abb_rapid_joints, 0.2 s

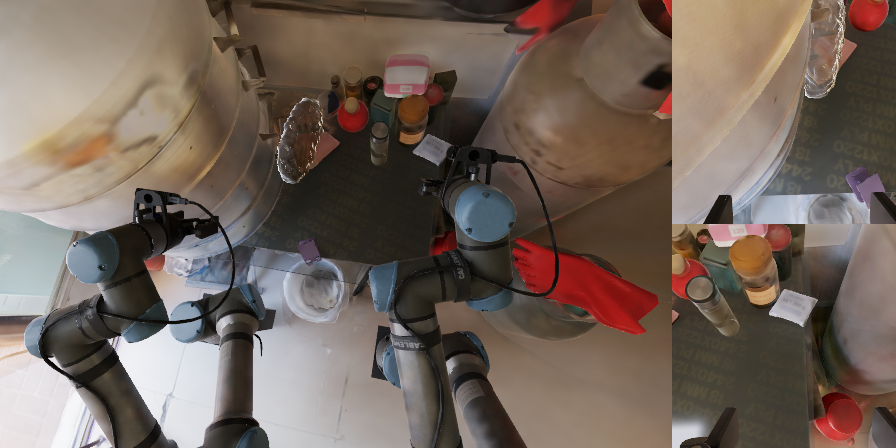R joints -71 -62 -107 -75 83 18, 424 -338 956, 48 2 -88, 0 -100 -2, 87. L joints -62 -37 -113 -95 77 25, 269 234 949, 48 -1 -88, 0 -100 1, 88. Camera 126 -215 1715, 22 15 -96, 17 -98 -11
T_ROB_R: MoveAbsJ [-71.0,-61.8,-106.7,-75.0,83.4,17.8], vmax, fine, tool0;
T_ROB_R: g_MoveTo 87.1;
T_ROB_L: MoveAbsJ [-61.5,-36.7,-113.4,-95.0,77.3,25.5], vmax, fine, tool0;
T_ROB_L: g_MoveTo 87.6;

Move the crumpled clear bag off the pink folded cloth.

T_ROB_R: MoveAbsJ [-67.6,-73.0,-100.1,-70.9,84.1,23.1], vmax, fine, tool0;
